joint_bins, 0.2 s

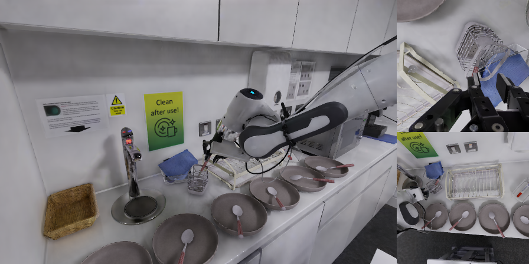R joints -8 6 22 -116 -18 151 63, 676 150 187, 51 0 -86, 51 80 31, 29. Camera 142 627 555, 75 -58 -33, -61 -79 0

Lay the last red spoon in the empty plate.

126 138 121 141 128 124 153 83
